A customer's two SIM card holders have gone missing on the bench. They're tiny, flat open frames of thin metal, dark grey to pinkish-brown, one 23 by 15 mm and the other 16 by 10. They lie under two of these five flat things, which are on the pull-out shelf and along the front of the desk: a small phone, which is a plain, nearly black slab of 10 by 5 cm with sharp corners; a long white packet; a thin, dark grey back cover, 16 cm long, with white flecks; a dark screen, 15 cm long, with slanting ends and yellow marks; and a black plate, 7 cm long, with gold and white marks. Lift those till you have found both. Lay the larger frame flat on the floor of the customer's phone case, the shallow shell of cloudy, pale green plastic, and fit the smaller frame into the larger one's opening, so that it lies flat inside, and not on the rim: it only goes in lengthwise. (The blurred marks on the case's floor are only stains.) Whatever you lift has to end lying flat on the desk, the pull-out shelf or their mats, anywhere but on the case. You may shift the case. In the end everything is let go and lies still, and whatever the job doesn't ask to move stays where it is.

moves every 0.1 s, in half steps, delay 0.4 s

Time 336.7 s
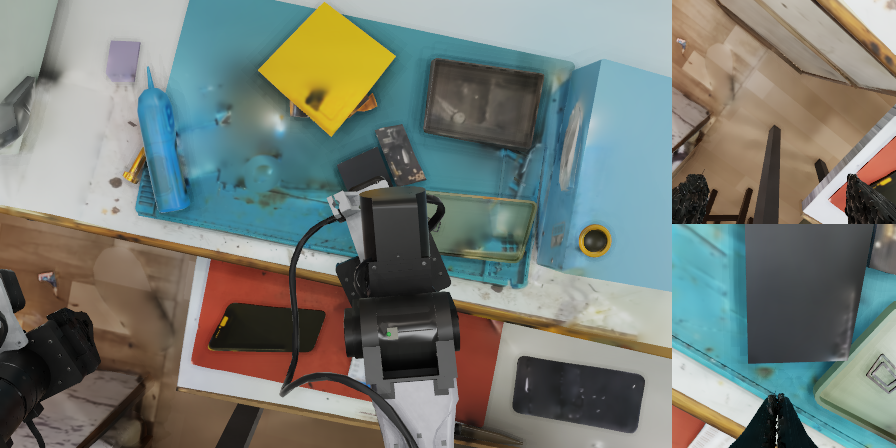C597 R509695218496600508591500540004 L420679199493599514589500545068

R498532502
R496526509
R494522513
R491522516
R488520523
R486522525
R487526519492500501500
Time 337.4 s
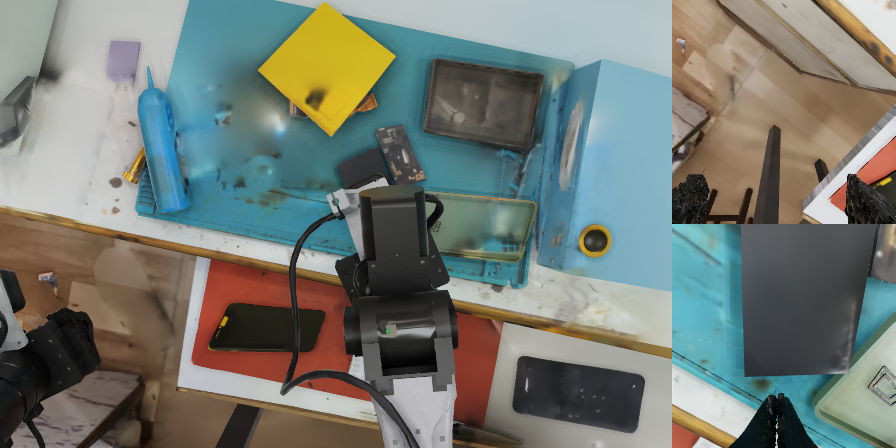C597 R508697219496599510591500540004 L420679199493599514589500545068

R493528507490502500500
R497528496488502500500
R498528490488500500500
R498528488488500500500
R498528488488500500500
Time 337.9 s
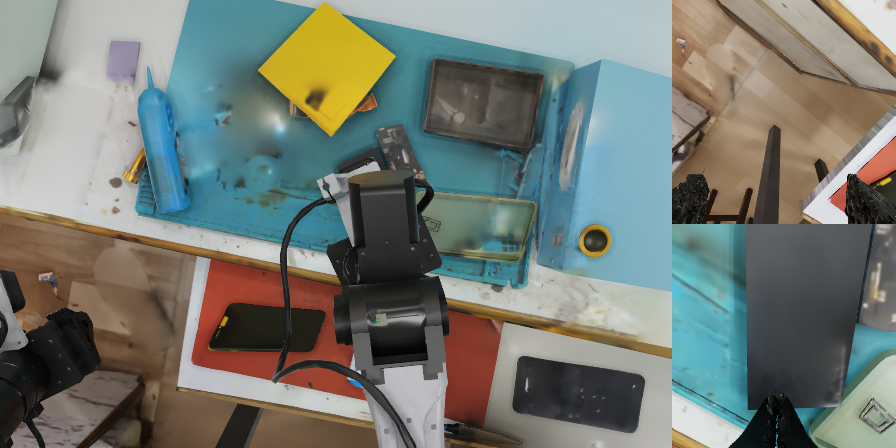C597 R506696225495599514591499540004 L420679199493599514589500545068

R498528488488500500500
R498524490488500500500
R499516492492500499500
R499516492492500499500
R499516492494500501500
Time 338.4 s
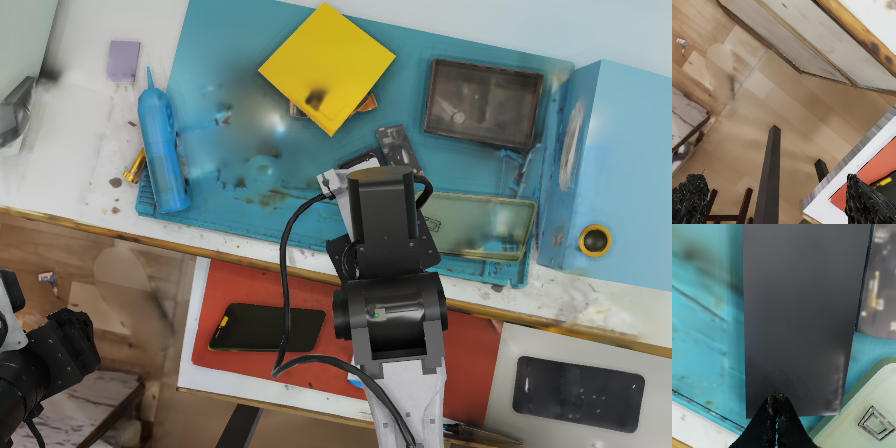C597 R506698225496599512592499540004 L420679199493599514589500545068

R499516492494500501500
R501514492
R501514492
R501514492
R501514492
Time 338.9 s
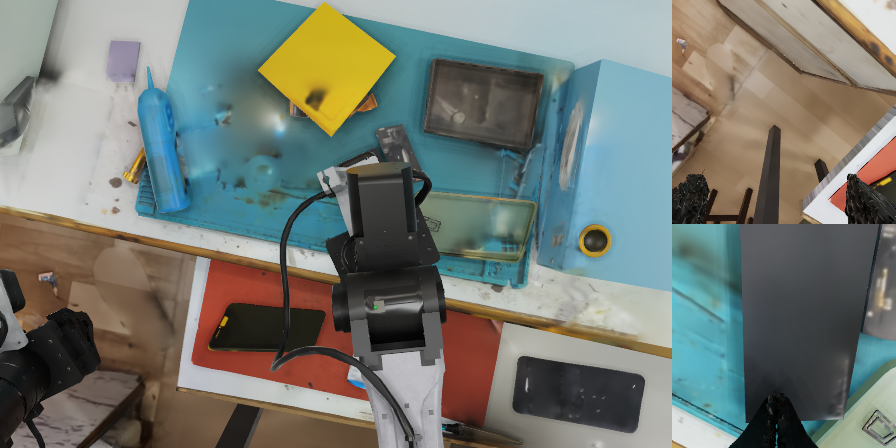C597 R506698225496599511592499540004 L420679199493599514589500545068

R501514492
R501514492
R501514492
R501512492
R501512492
R501512492
R501510492
R495510493
R491510494
R485510497
R481510497
R477508498
R471508499
R473508499
R477506498
R482506499
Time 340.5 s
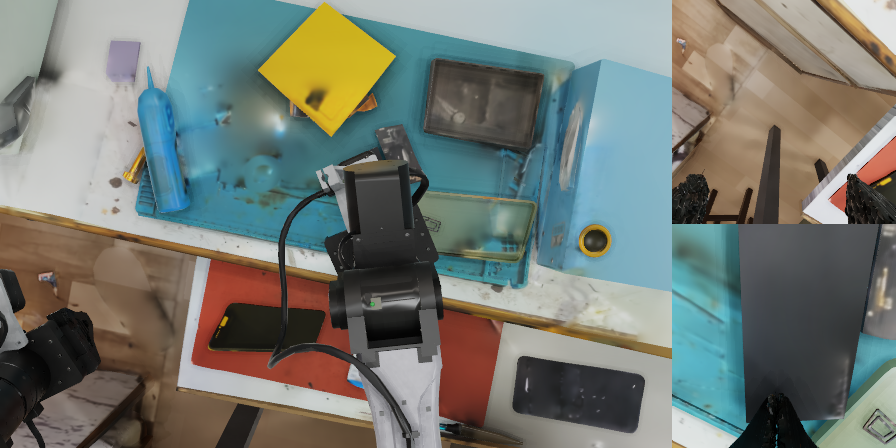C597 R506698225497599510592499539004 L420679199493599514589500545068

R484506499
R484504499
R484504499
R500500500500500500500
hold
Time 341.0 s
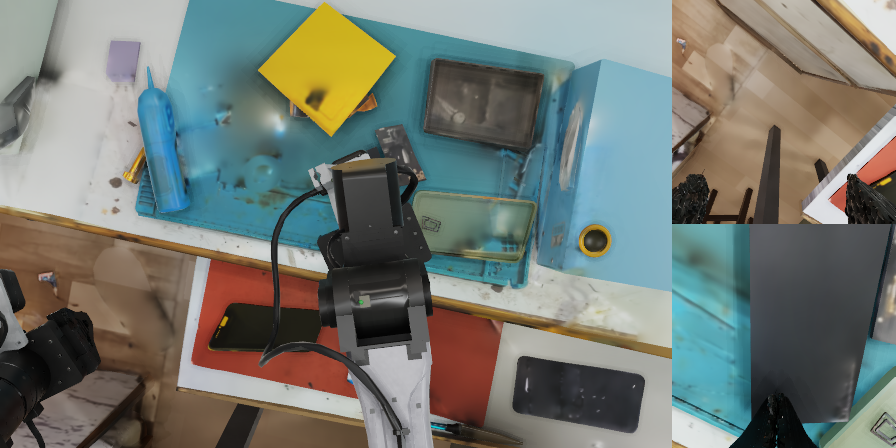C597 R504698225498600510592498539003 L420679199493599514589500545068

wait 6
R494486501
R488470502
R488444500
R487420498
R496394491504500501530
R501384482504502501530
R503404473500502500533
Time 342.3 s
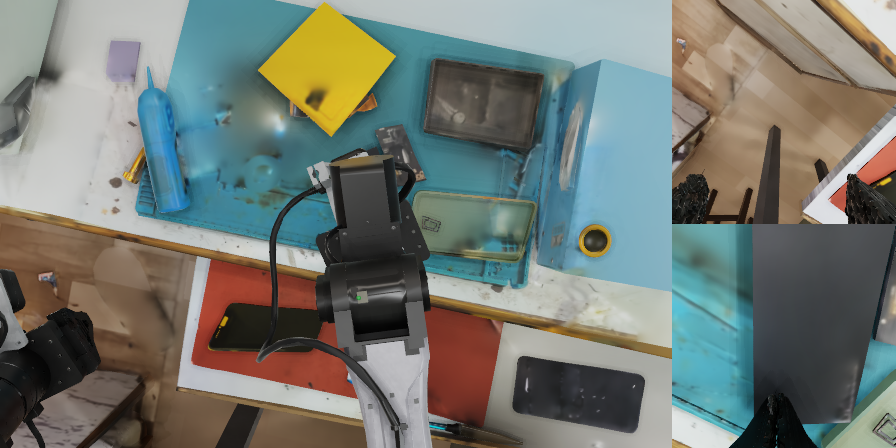C597 R503697225498600507592499539003 L420679199493599514589500545068

R504422469498502498518
R503452475498500498509
R505470481
R504480489
R504480497
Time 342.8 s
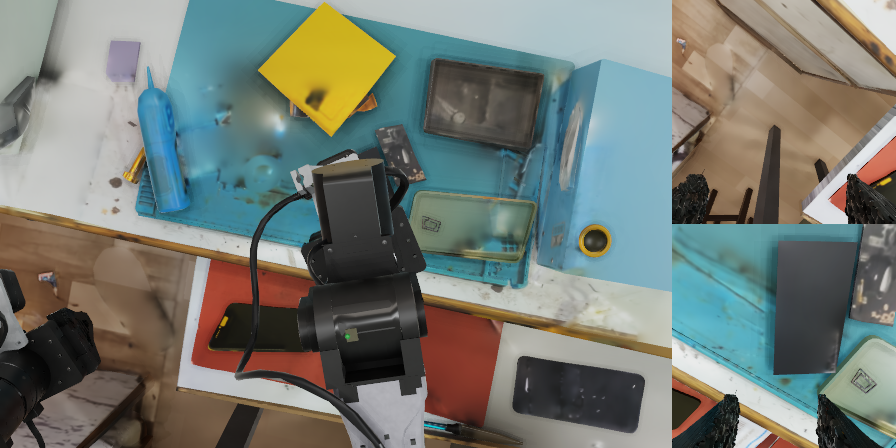C597 R501680224498599510592498539049 L420679199493599514589500545068

R504480499
R504478499
R502480502
R502480502
R502480502
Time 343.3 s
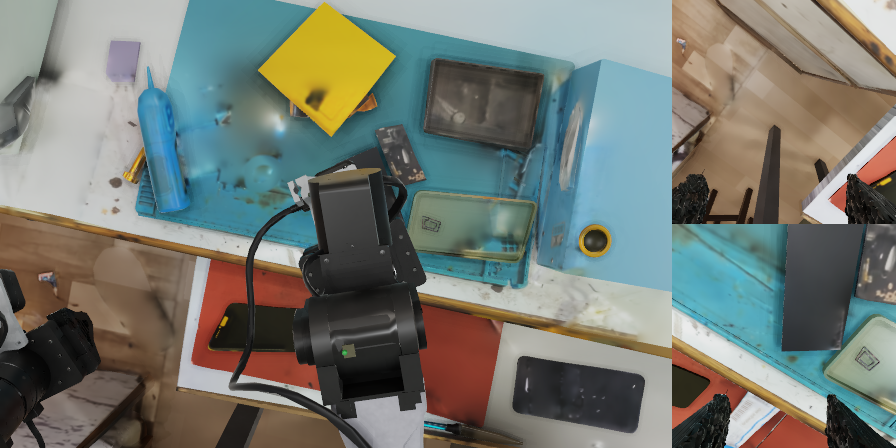C597 R501679222498600507592499540049 L420679199493599514589500545068

R502480502
R502480502
R502482502
R502484502
R502484502
R502488502
R502492500
hold
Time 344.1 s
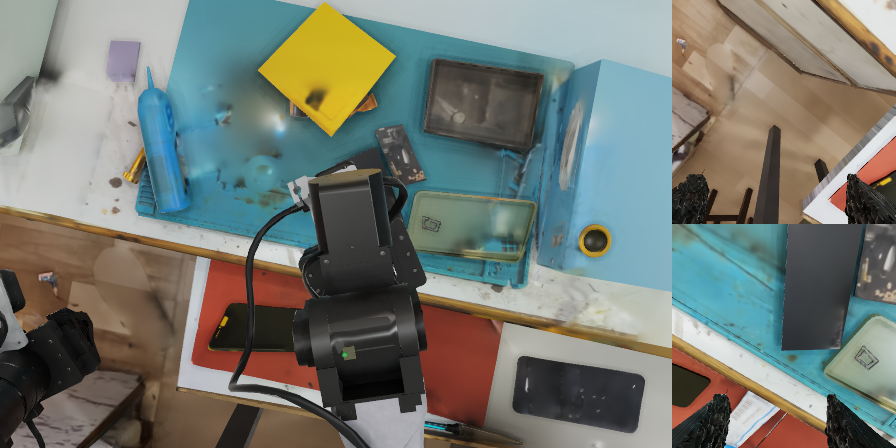C597 R501679222498600507592499539049 L420679199493599514589500545068

R502502500
R502506500
R502508500
R502508500
R502508500
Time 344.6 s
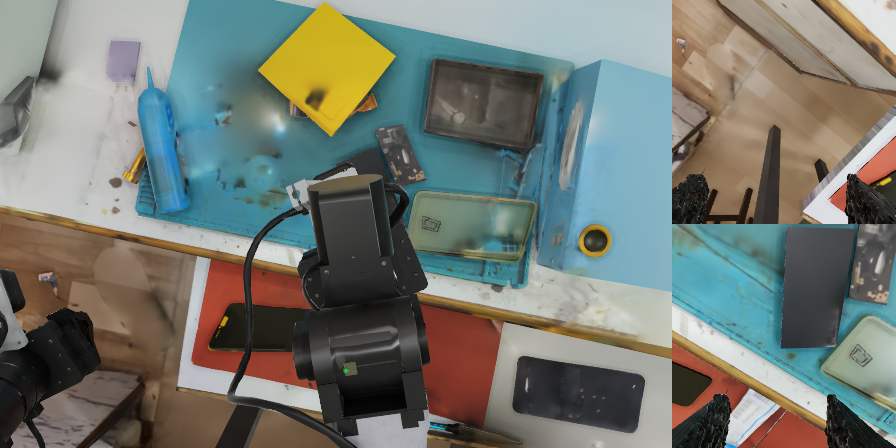C597 R501676222498599510592498539049 L420679199493599514589500545068

R502508500
R500506500
R500506500
R500506500
R502506500
R500506500
R500506500
R500506500
R500506500
R500506500
R500506498
R500506500
R500506500
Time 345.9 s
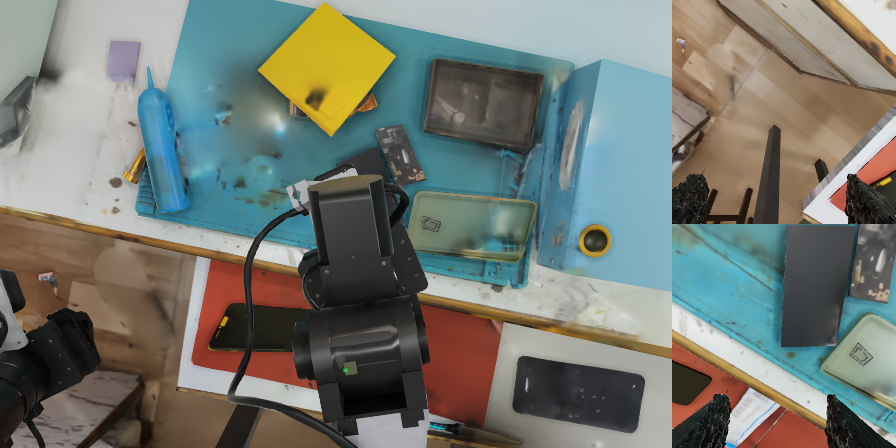C597 R501676222498600509592498539049 L420679199493599514589500545068

done
